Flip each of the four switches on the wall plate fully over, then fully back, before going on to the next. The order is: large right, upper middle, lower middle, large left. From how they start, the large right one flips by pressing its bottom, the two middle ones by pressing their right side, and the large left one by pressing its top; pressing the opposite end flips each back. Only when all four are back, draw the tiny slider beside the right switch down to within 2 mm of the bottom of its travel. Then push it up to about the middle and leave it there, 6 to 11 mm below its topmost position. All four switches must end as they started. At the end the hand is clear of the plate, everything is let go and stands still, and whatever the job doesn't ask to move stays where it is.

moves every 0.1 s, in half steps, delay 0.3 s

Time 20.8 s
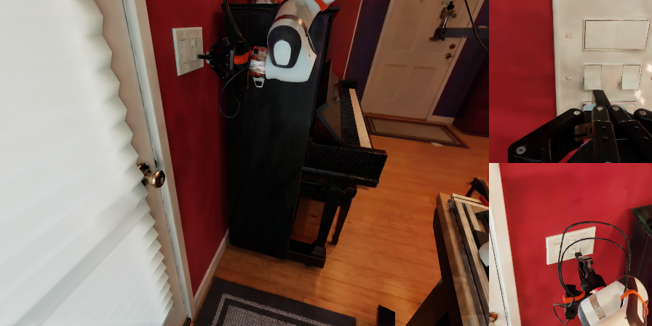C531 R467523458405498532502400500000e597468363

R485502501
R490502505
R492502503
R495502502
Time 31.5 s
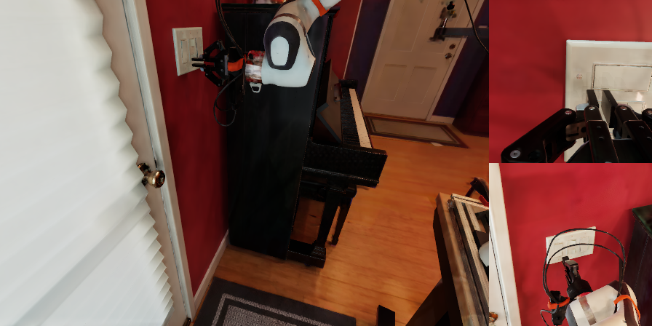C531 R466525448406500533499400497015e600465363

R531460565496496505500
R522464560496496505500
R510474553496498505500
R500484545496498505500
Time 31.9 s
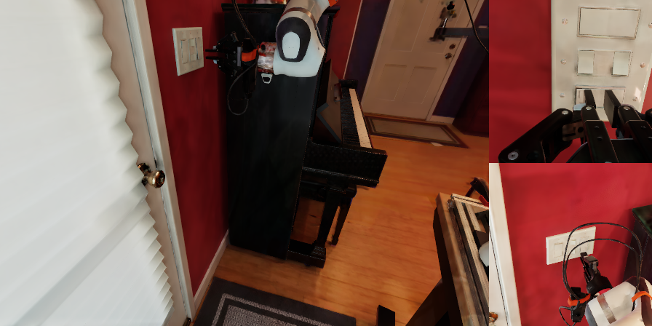C531 R474520460406500533499400497018e603464365

R486494531496498505500
R477500521494498504500
R473502515494498504500
R472502513495498502500
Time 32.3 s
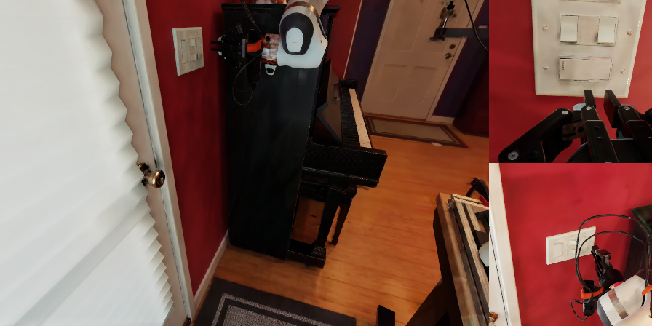C531 R477516468406499533500400496018e604465368

R474502507
R473500504
R473500503
R476500501
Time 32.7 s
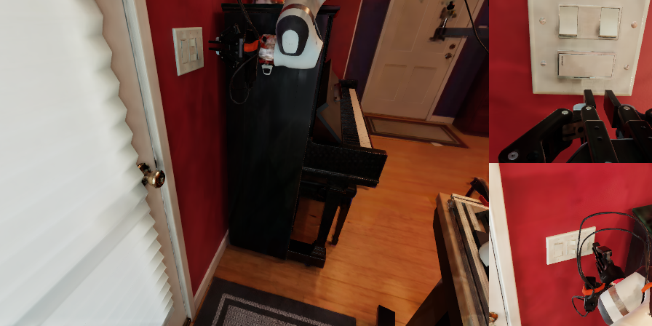C531 R474516470406498533501400496018e602468369

R478500502
R480502501
R483502500
R485502499
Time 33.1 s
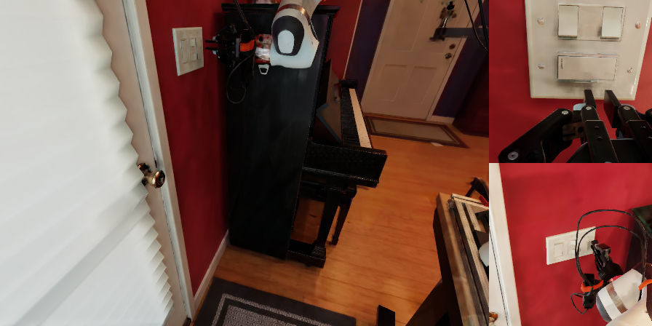C531 R472516471406498533501400496018e601470370

R488502498
R491500496
R491500495
R493500495
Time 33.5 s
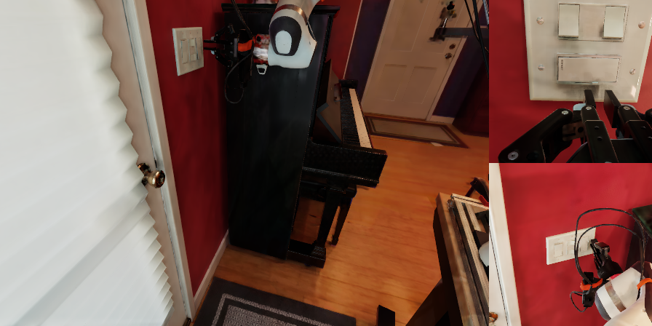C531 R470516472406498533501400496018e600472371

R493500495
R496502499
hold
hold
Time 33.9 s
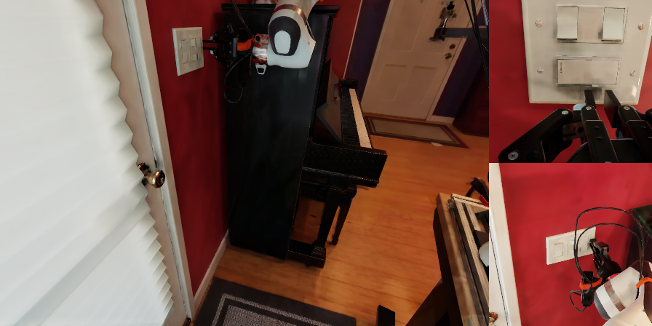C531 R469516471405498532501400498018e599472371

hold
hold
hold
hold
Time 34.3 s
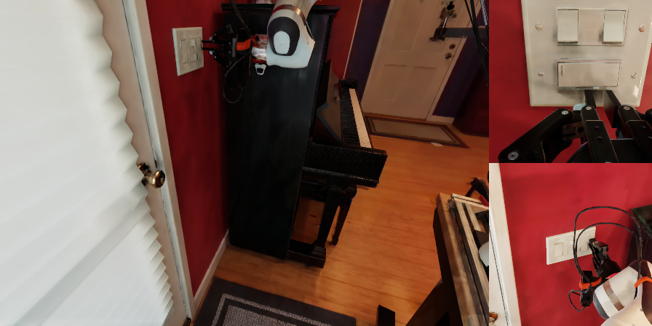C531 R469516471405499532501400499018e599472370

R498498499
R496498499
R494498500
R493500502
R495502502
R497502503
hold
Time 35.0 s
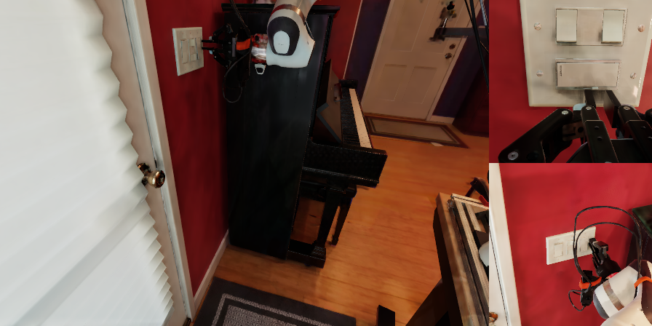C531 R469515471405498532501400498018e599472371

hold
hold
hold
hold
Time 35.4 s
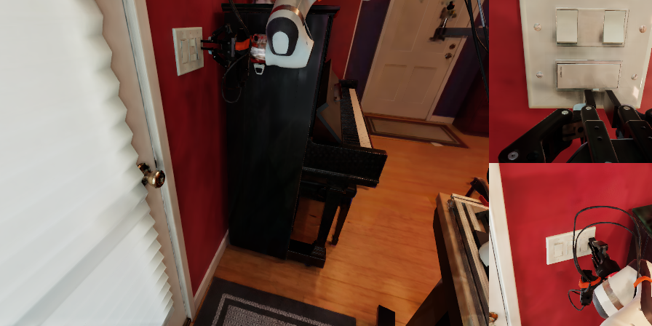C531 R468516472405498532501400498018e598473371

hold
R499504497500500500492
R499508497500500500492
R501512498500500500494
R500514500
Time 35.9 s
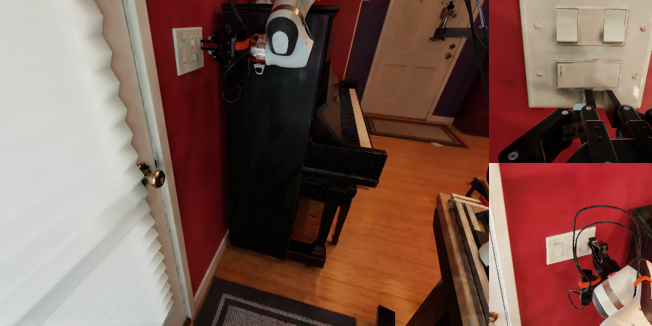C531 R468516472405498532501400498016e598473371

R500514500
R500514500
R500514500
R500514500
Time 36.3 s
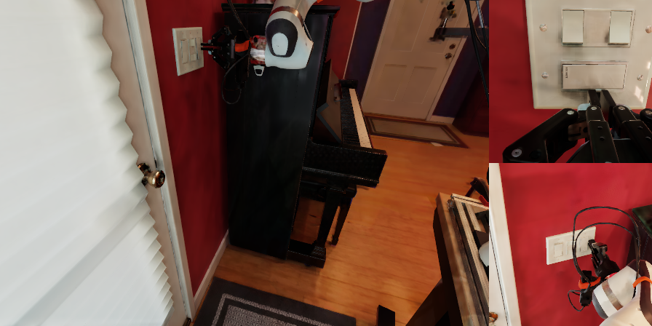C531 R468517472405499532501400499009e598474371

R500514500
R500512500
R500512500
R500512500
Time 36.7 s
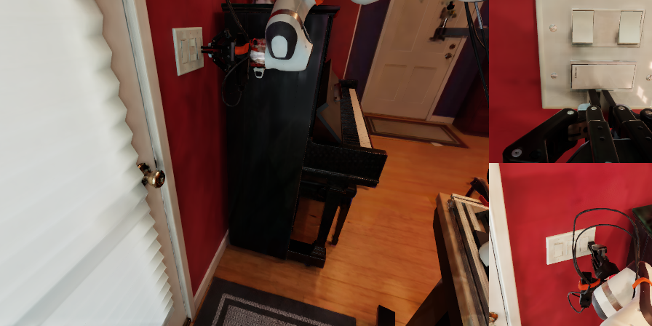C531 R468520472405500532500400500009e598474371

R500504500
R500498500
hold
hold
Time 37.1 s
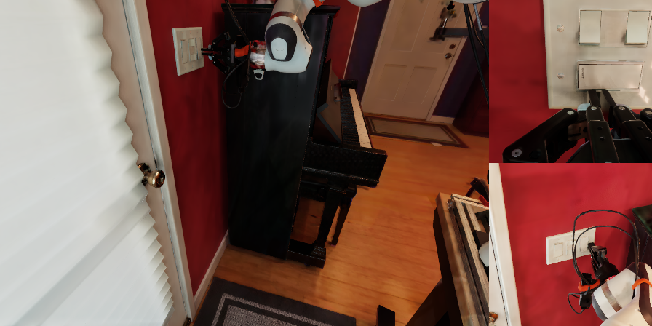C531 R468521472405500532500400500010e597475371

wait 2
R502496501
R502492501
R502488501
R502484501
R503482499
R504480500
R504482500
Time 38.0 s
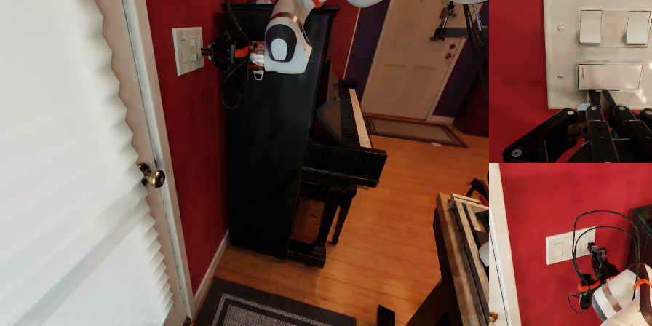C531 R468521472405499532500400499010e597475372

R504484500
R504484500
R504484500
R504484500
R504484500
R503486497
R503488497
R503492497
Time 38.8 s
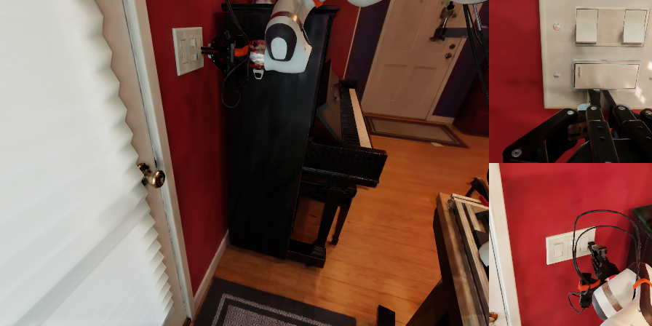C531 R468520472405499532501400498010e597475372

R503494497
R503498497
R503502497
R503506497
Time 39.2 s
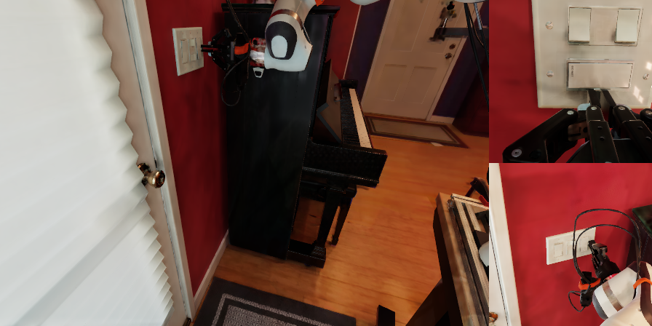C531 R468518472405498532501400498010e598474371

R503506497
R503506497
R503506497
R503504497
hold
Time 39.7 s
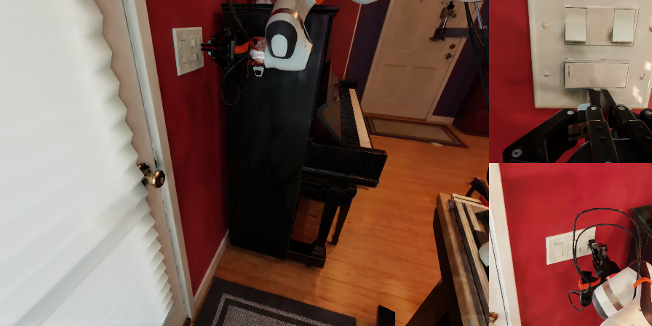C531 R468517472405498532501400498010e598474371

hold
hold
hold
hold
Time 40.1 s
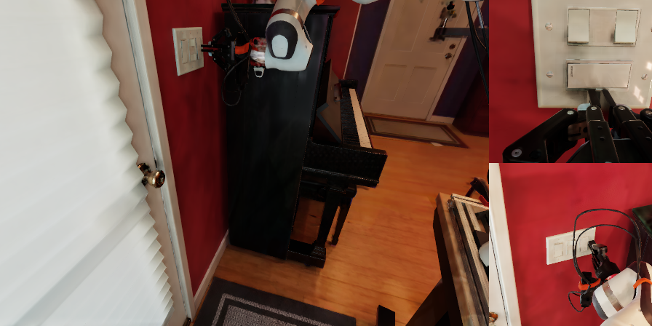C531 R468518472405498532501400498010e598474371

hold
R505496498500500500509
R512494496500500500509
R534494490500500500540
R551492483500500500540
R560492472502500501540
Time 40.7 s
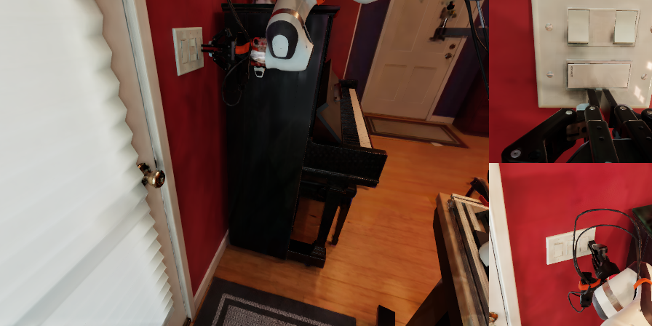C531 R468518471405499532501400499015e598473371

R559490465502500501540
R552490460504500501540
R536492467504500500537
R527490470504500500528
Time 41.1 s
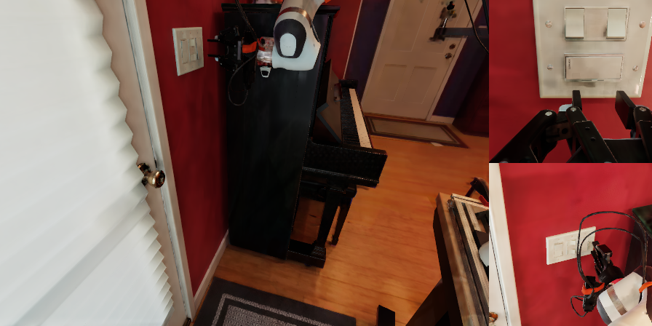C531 R474518470405499532501400500046e601469369

R519490473504500500518
R516488476506500500508
R514488480506502500500
R512488485506502500500
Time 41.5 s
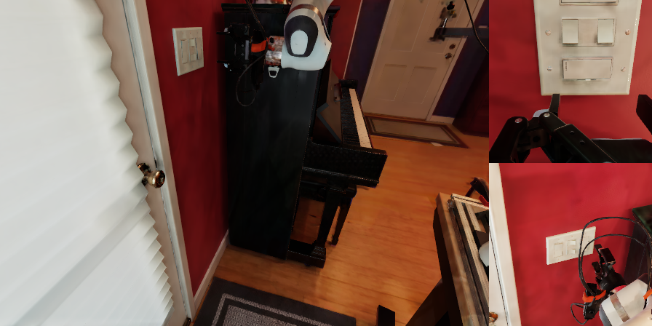C531 R479517465405499532501400501084e605463366

R512488485
R509488487
R507488488
R505490493
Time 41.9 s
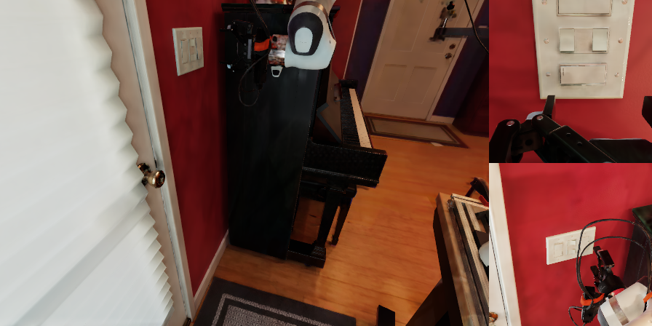C531 R481516462405500532501400501088e607460364

R503492497
R502494501
R501496503
R500496504
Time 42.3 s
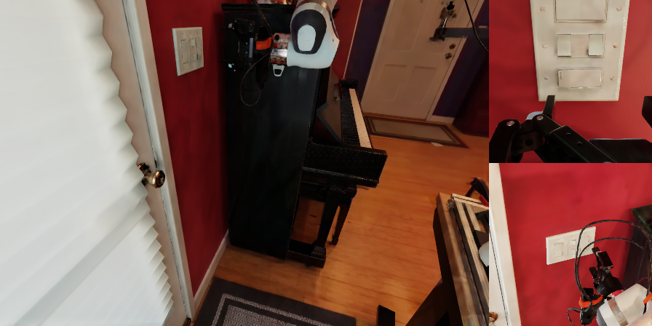C531 R482515460405500532501400501088e608458363

R500494506
R498496506
R499496504
R499498504
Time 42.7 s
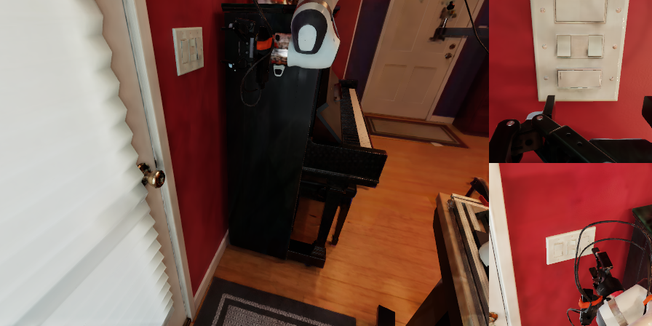C531 R482515460405499532501400500088e609458362

R499500504
hold
hold
hold
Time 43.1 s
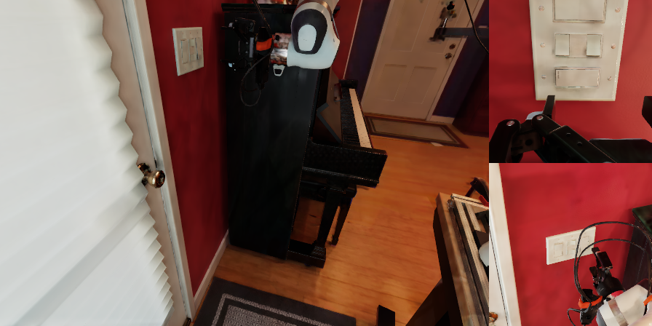C531 R482514460405499532501400498088e609458362

hold
hold
hold
hold
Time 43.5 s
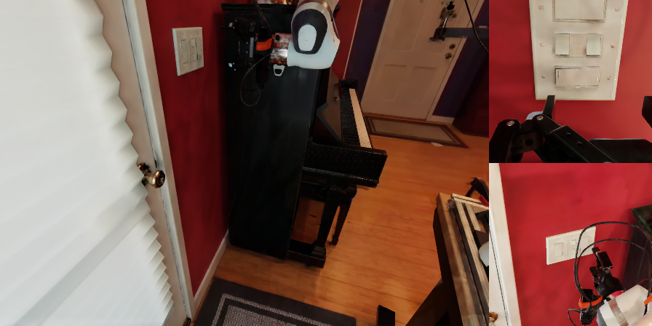C531 R482514460405499532501400498088e609458362

hold
hold
hold
hold
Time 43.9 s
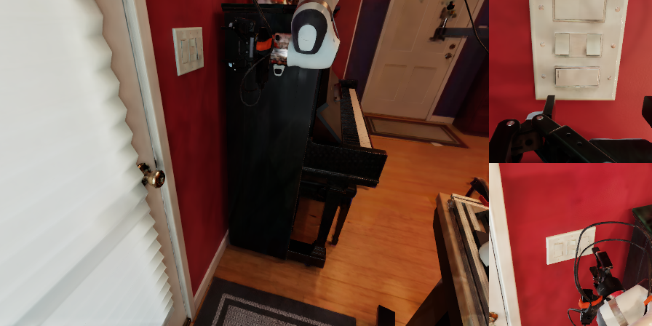C531 R482514460405499532501400498088e609458362

hold
hold
hold
hold
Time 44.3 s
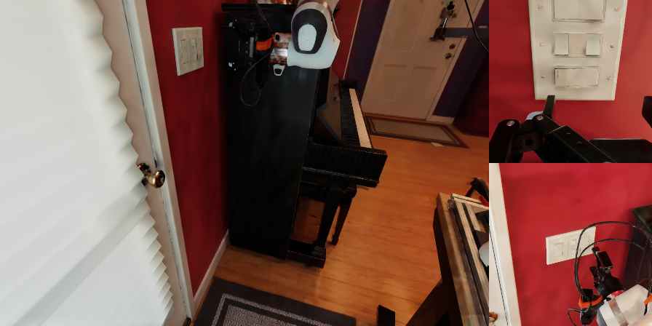C531 R482514460405498532501400498088e609458362

done
